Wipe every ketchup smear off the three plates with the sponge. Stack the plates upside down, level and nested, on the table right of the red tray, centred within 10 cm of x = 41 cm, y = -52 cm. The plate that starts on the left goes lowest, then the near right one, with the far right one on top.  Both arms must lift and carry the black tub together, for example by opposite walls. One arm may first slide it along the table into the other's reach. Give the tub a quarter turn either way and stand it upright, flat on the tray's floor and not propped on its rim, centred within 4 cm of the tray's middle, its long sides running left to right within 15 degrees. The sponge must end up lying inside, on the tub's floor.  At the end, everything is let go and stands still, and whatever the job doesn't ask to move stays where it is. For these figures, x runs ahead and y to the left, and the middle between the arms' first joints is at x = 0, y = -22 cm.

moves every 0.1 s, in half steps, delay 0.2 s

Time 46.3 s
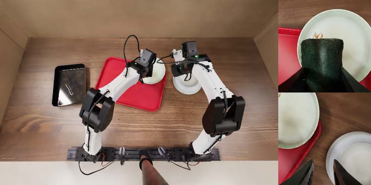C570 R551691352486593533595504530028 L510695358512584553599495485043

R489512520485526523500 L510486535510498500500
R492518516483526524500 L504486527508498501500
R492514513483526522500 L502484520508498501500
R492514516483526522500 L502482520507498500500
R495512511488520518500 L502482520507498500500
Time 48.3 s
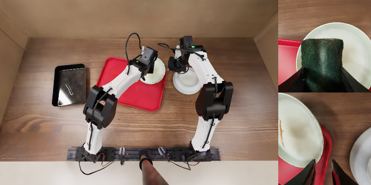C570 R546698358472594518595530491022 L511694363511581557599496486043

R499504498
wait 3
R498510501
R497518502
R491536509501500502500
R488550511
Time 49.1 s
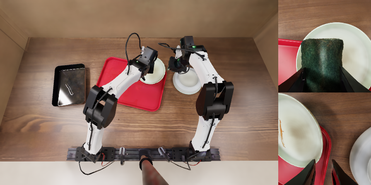C570 R546699358471594518595531491022 L511694363511581557599496486043

R482558503498500501500
R480560497
R478548496
R472538495
R471528494 L500502500
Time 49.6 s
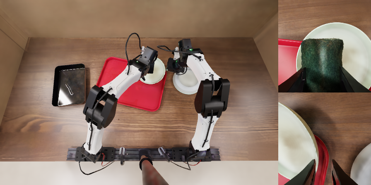C570 R545707362470593521594532491022 L511694363511581557599496486043

R473522492 L500506500
R479518491 L501520504503500500500
R484516492 L502534506
R487512492 L497562502499500506500
R487512492 L490590497496500508500
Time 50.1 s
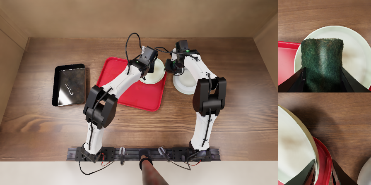C570 R543710362470593520594533491022 L513693366513579560599494485043

R487512492 L488598494493500510500
R487512492 L486594490491500509500
R490512490497498500477 L486572488497500507500
R495508493497498500477 L485556486502500506500
R500504497500500500495 L484546477506500505500
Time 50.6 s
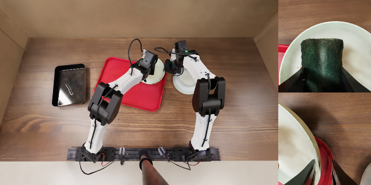C570 R541711362470593519594533491005 L514705368513578561599495485043

R502504499 L484540470509498506500
R502504496 L480536465505498507500
R503504493 L476532466499498508500
R503504493 L470534475485500510500
R501504494 L468534483475500513500
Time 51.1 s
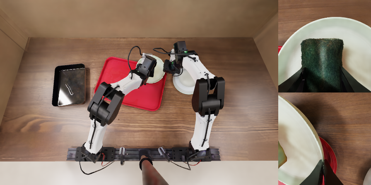C570 R541711362470593520594533491002 L514707368515571569599494485043

R502502496 L477530489469502512500
R505502497 L481528504469500508500
R505502497 L489520508475500503500
R503502498 L492512506483500500500
R503502498 L494488495494500499500
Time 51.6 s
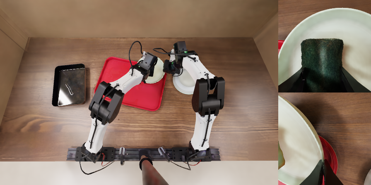C570 R541711362469593520594533491002 L512708367510581557599499485043

R503502498 L497464485503500498500
R503498498 L491438477
R502496499 L485412469506498498500
R503494500 L484402470509498496500
R503484500 L475398469509498496500
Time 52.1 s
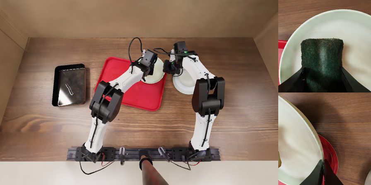C570 R541711362468593520594534491002 L511705366509583555599499485043

R503472500 L462410461
R502462503 L459418456
R503462510 L470440468
R501438522509500499498 L460434465
R501416526512500499498 L449426455
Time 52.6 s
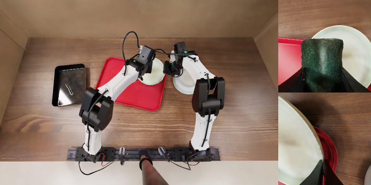C570 R541711358469594515594533490002 L508687361511580558599497485043

R500408534517500500498 L447428457
R495406545522500504498 L459430470
R493416542522500504498 L472460478
R493422542522500504498 L480488482
R493430539521500505498 L484498484
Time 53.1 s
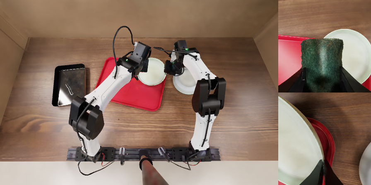C570 R542707357471595511595530488002 L502675356511580560599498485043

R492430537521500505498 L484498484
R492434537521500505498 L484498484
R492436537521500505498 L485498486
R492442530518500504498 L489494488
R494454519513500505498 L495490493
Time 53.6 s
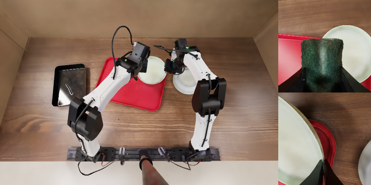C570 R542704359471595513595530489002 L500676355510581558599499486043

R495468511510500503498 L499494496
R496486505
R498498504 L500504497
R497502502
hold
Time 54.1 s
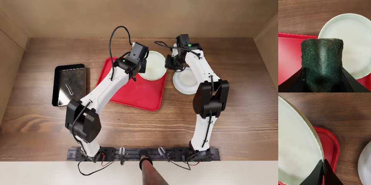C570 R542698361471594519594532491002 L500675354511580559599498485043

hold
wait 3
R504492499502498496498 L491502504
R509482499506494491498 L479502508498498501500
R519456499512490479498 L456504514497496502500
R530432501518484467498 L439504521498496504500
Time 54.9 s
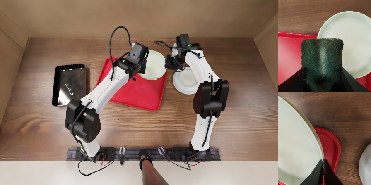C570 R541698362470593520594532491002 L499675354510581558599498486043

R536414502524480458498 L427508522498496504500
R540412504528476453498 L421510519495498503500
R544426500527474449498 L421508517495498503500
R548440498525474445498 L423506516497498502500
R549448497524476444498 L424508510495500503500
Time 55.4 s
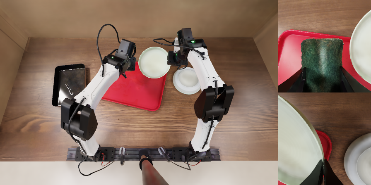C570 R546683362486594531599514504002 L482677359505583556600500492043

R550454494523476442498 L423510508494500502500
R552464490520478442498 L422510504494500502500
R552472487517478441498 L422512501496500501500
R542490487506484454498 L453506499
R541492486506484454498 L453506499498502501500
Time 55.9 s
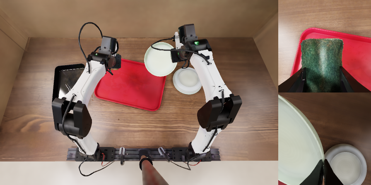C570 R553670364506586550597484517002 L463680361500585553600502497043

R542488487510484451498 L446506499498502501500
R534494486506488459498 L456504500
R536488485508486455498 L447506498500500500500
R541488488511484453498 L446506497499500498500
R546488485512482445498 L428510492497498500500
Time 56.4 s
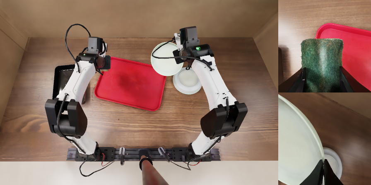C570 R558665364517579559591464522002 L452682360499586550600502499043

R549484483513482442498 L421510492
R551486481512482440498 L422512487497500500500
R551492481509484440498 L426512486499500498500
R552502480508484438498 L427512483499500498500
R555512481508486438498 L428512482499500498500
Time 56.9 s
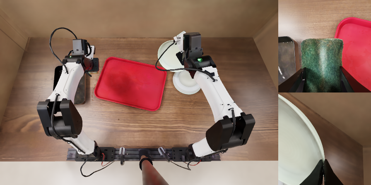C570 R564656365528557577573435522002 L434686357496588547600502504043

R555526481506486439498 L429512479500500497500
R559536480503488439498 L431512478502500499500
R561546482503490439498 L433514474500500497500
R556552482503488439498 L433514471
R552558483502488440498 L434514469500500497500
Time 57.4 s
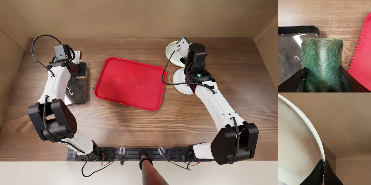C570 R571653365532530590547413513002 L417689351495589545600501509043

R547564484500486441498 L434514469
R538570485500484444498 L438516468503500498500
R532582490498484445498 L441518466
R521608495491486453498 L456528472503502498500
R512624496484490460498 L469536480
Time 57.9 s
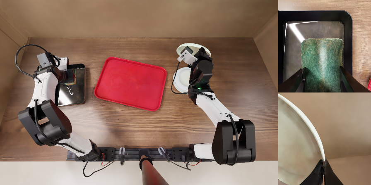C570 R579653363531503595520402497002 L402693343494590544599500513043

R505622494480494472498 L488552494
R506614491480498482498 L499566498
R507596490482500488498 L506574501499504496500
R512584489483504493498 L509584499495502493500
R513568491484504494498 L509578496493502493500
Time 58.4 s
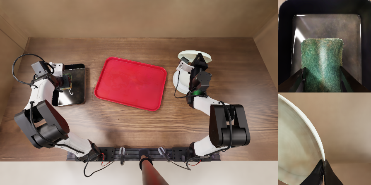C570 R579666363523496597502400495002 L396700340492587548599502513043

R515558490487506495498 L509566496493502493500
R515552490488506496498 L506548498495502493500
R515554490486506498498 L506538501495502493500
R513556484485506496498 L504532499495502493500
R511556477485506496498 L506530501497500495500
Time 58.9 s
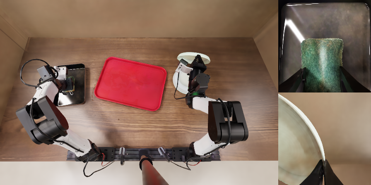C570 R579667363523495597501400495002 L396708340493588547599501513043

R505552462486506498514 L506528501497500495500
R500546448487504499514 L504528499497500495500
R495548437484504502520 L506528498495500493529
R494542433484506502510 L504522499497500495529
R489546436481506504510 L503512500498500497515
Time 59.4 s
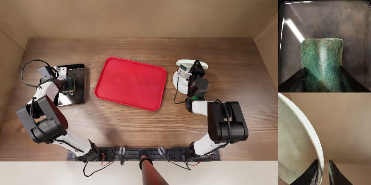C570 R579676357523503597500400503018 L396710340494589546599501513049

R487560440473504507506 L501506502
R491566445466506511505 L501492502
R493566449465506513500 L501480502
R494562453462506515500 L500450503
R493564456459506514500 L496416508
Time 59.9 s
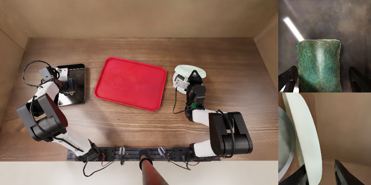C570 R576686346523521595502402521032 L397712339496590544599499512071

R491554460460506516500 L489386520511500505500
R489538466463506517500 L485366528516500508500
R484520474470504516506 L486384525516500508500
R483508480477504516506 L488410521514500510500
R481512477485502513500 L492440516510500507500
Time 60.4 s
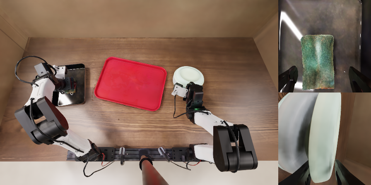C570 R576702334523558578511418557035 L398701338498591541599497512071

R480516475491502509500 L494452512509500506500
R480510468496502505500 L492454513509500506500
R483514456495502503500 L492454513509500506500
R489500449494502502500 L492456513509500506500
R493488456493504500500 L494456512509500506500
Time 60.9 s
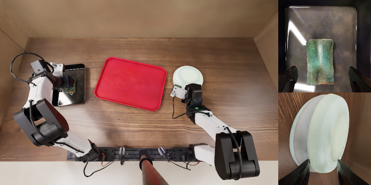C570 R572702330519563575515422561038 L398699338498591541599497512071

R496478466 L495462511509500506500
R500480476 L497472507506500505500
R502488486 L500488503
R501486492
R501486494
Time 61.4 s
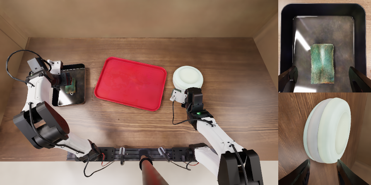C570 R571698324518565574516424563038 L397693340496589545599499512071

R500478497
R500474500
R500474500
R502476499
R501480502
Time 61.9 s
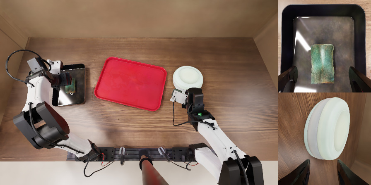C570 R571696322518566573516425564038 L397693340496589545599499512071

R501486502
R501490502
R501494502
R501494502
R501494502
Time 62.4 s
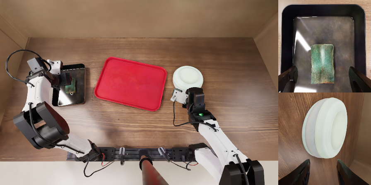C570 R571695322518566573516425564038 L397693340496589545599499512071

R501494502
hold
hold
hold
hold
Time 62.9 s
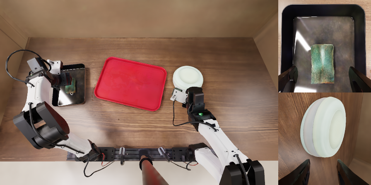C570 R571693322520565573516424563038 L397693340495589545599499512071

hold
R502504506494498502500 L498502494499494496500
R502506513488498504500 L497502490498488494500
R506512530476498507500 L498500480496476488500
R510518542466498511500 L494500467496466483500
R513520552459498514515 L492498457495456479495
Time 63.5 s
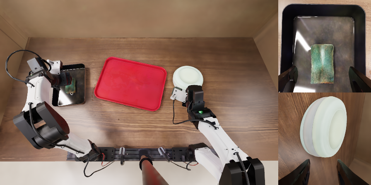C570 R571694324520569570516427567038 L397693340495589545599498515071

R510520556457496518515 L489500449494450475495
R508518560457494518518 L489506446491446474494
R508520560458494520511 L492510447491446474500
R508522560458494520516 L493510446491446474494
R510524559457494518511 L495510445493444476495
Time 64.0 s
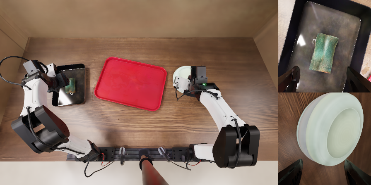C570 R574697335515590540524457587063 L395692333495591541589486543063

R510528559458494520516 L495510445493444476494
R511532561459494519511 L496512446493444476500
R513540552464496518513 L496514446493442476494
R511546546470496516508 L498516445491442477500
R507544524479496515500 L500516444491442477494
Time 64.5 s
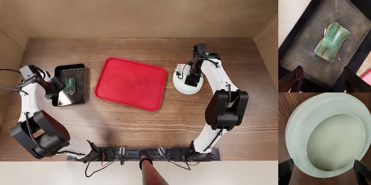C570 R576700346507599512526486596086 L394692325495593537570477567055

R505542507486496512500 L500516444491442477500
R501538487491496509500 L500518444491442477494
R501536477494496509500 L501520446491442477500
R500540468493498507500 L502520444491442480494
R498546462491498509500 L504522443491442480495
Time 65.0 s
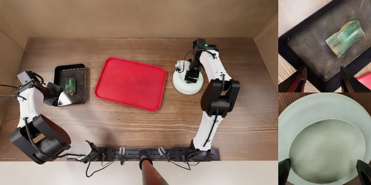C570 R576705350503600502526497596092 L394694316496595531537472589044

R499542467490498507500 L505522445491442480494
R499530471492498506500 L505522445491442480500
R500512476493498507500 L507522451490450483494
R499496478495498506500 L506520457491456484495
R494474482497498507500 L504516468492468489495
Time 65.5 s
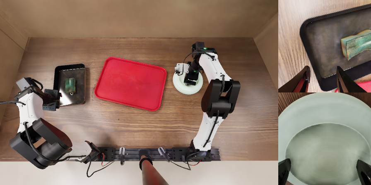C570 R576708348502600501526498597092 L394696308497596526502474596034

R487454485501498504500 L503514473494478492500
R469448495512498504500 L504512478494488495500
R454446508523498501500 L505512479494492495500
R433458503526498499500 L504510482495494496500
R425478492522500497500 L503510480495496496500
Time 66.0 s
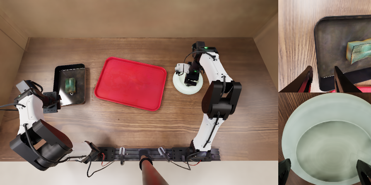C570 R573702348502600505525495597092 L394697306498597525490475596030

R431492485519502496500 L504508485496496498500
R435494485518504494500 L501504492
R438490485520506493500 L502502496
R442488487520506493500
R464494487514506495500
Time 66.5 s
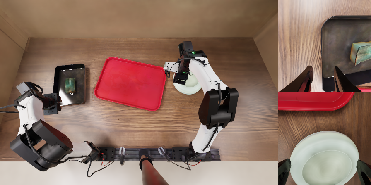C570 R558698349504598521522478595092 L395698304498597523487477596030

R474496487512506496500
R480500489511506495500
R476498487509504496500
R479498488509504496500
R489498488506504498500
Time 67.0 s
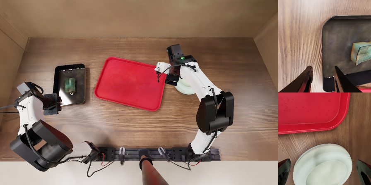C570 R547696349508594533522466591092 L395698303498597523487477596030

R494500487506502498500
R492500489506502498500
R489500488
R489500488506500498500
R493500490
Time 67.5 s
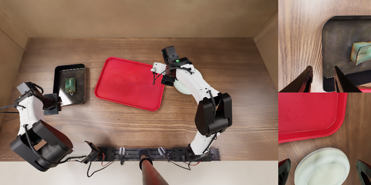C570 R543695349510592537523462589092 L395698303498597523487477596030

R499500488
R502502489
R504502488
R504502488
R504502488
